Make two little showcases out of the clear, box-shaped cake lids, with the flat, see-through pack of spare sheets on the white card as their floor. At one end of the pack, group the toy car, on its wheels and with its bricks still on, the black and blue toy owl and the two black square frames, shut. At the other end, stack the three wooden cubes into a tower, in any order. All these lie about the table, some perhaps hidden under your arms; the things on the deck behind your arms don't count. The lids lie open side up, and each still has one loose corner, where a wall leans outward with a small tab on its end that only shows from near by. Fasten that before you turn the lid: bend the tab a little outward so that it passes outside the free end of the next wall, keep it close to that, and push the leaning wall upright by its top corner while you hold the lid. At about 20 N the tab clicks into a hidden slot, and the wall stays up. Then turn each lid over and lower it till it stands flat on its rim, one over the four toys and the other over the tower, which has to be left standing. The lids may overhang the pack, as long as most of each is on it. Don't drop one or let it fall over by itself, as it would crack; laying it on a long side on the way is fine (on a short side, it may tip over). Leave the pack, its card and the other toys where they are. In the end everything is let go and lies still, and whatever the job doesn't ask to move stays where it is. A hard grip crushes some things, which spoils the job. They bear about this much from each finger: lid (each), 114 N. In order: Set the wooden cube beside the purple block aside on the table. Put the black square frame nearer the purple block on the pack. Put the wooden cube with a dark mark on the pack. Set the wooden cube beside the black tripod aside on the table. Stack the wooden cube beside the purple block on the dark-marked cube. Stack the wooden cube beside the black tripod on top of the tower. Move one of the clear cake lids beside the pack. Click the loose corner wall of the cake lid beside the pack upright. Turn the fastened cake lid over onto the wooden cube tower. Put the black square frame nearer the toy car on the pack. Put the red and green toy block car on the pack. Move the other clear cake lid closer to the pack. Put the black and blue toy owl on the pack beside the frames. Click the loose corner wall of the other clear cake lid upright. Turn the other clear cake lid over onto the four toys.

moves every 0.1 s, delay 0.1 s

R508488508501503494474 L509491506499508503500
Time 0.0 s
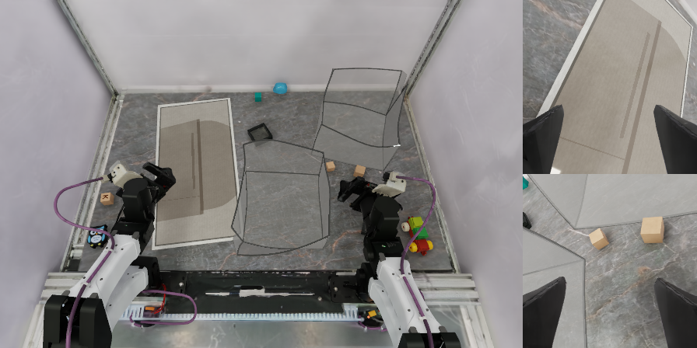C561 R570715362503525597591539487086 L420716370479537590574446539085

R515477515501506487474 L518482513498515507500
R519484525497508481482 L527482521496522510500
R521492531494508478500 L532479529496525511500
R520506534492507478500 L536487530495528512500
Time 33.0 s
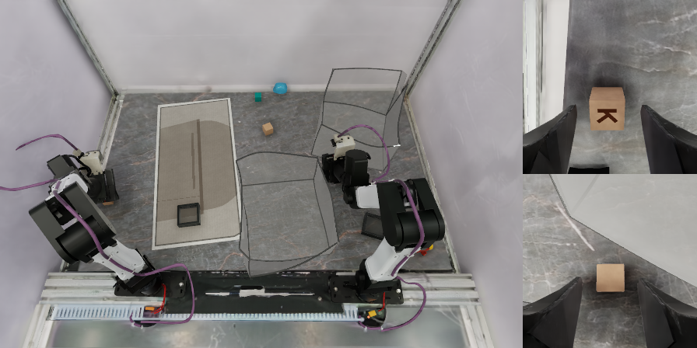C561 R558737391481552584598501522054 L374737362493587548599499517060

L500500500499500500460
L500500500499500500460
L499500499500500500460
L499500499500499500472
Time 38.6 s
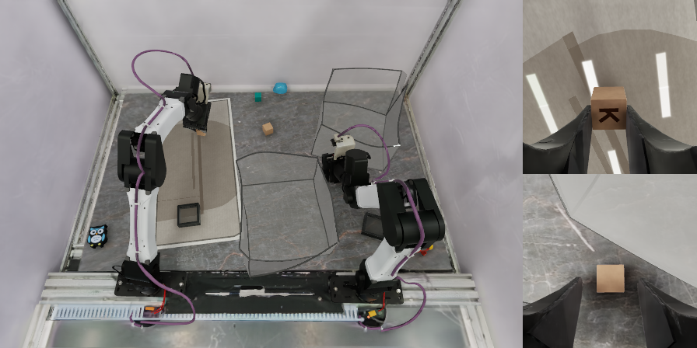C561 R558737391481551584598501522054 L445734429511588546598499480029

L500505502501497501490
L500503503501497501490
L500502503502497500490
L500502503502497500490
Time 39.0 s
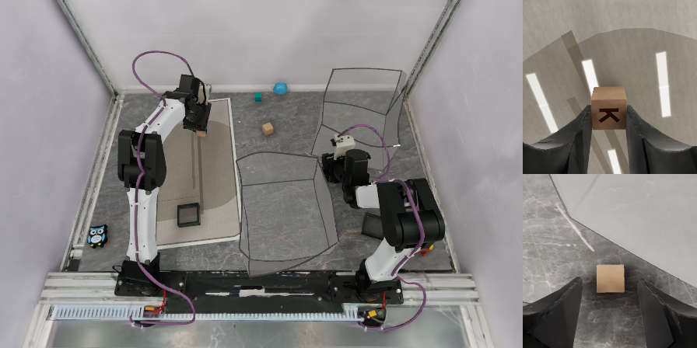C561 R558737391481551584598501522054 L445735428511589545598499480029

L500501504502497500490
L500499504502497501490
L500498504
L500498502
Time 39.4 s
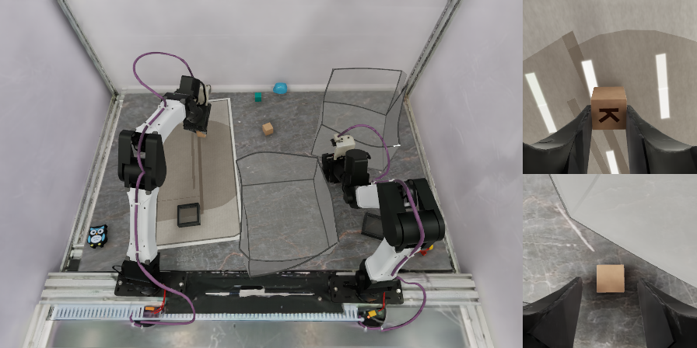C561 R558737391481551584598501522054 L445736429509588547598499482029

L500498501
hold
hold
hold
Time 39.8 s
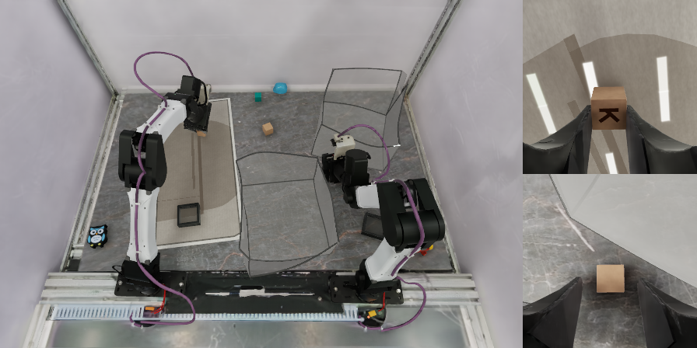C561 R558737391481551584598501522054 L445735429509588547598500483029

L499499496498501500531
L499499493496501500531
L498490490495501500529
L498482489494501500500
L499466494497501500500
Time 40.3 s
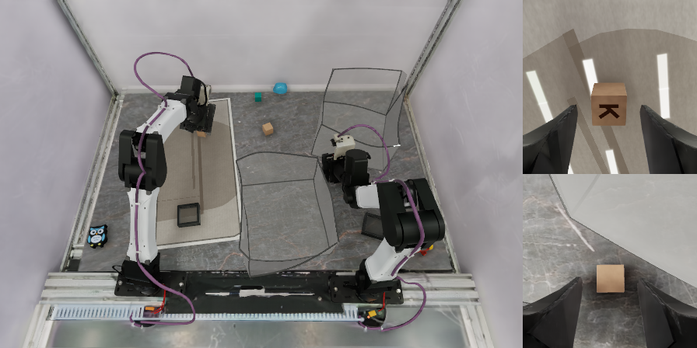C561 R558737391481551584598501522054 L445735428508589545599500483059

L501454499500502499500
L508448506504505498500
L514445511508509496500
L527457507509515495500
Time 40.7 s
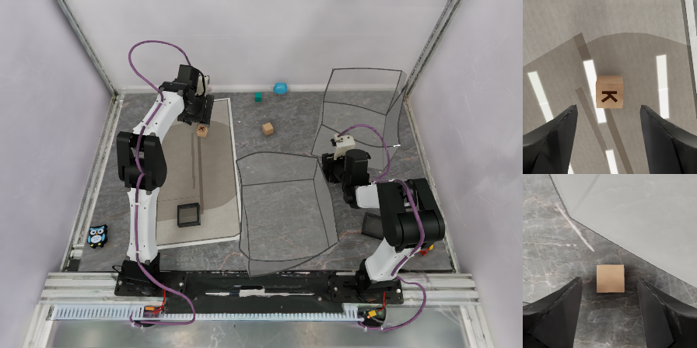C561 R558737391481551584598501522054 L445724430509587548598500483059

L539473501509521494500
L547486495508526494500
L551486495510528493500
L551480498512528492500
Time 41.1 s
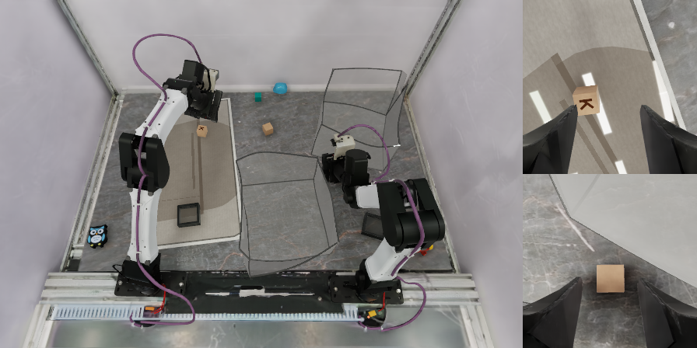C561 R558737391481551584598501522054 L455721431520585549595497468059

L550474501515528491500
L550472502516528490500
L550473500516528490500
L550474499516529490500
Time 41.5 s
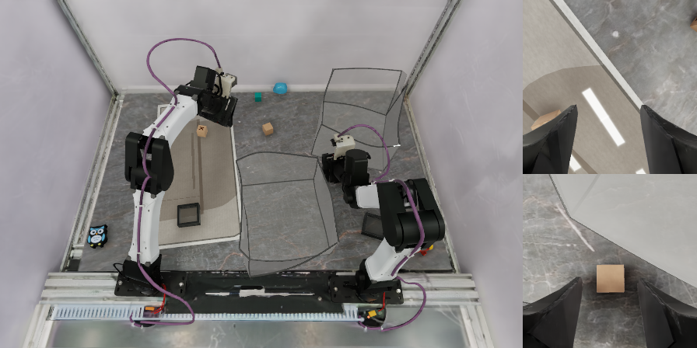C561 R558737391481551584598501522054 L469723430536580548585493447059

L551475499516529490500
L550476499515528490500
L550479498514527490500
L536483498511521492500
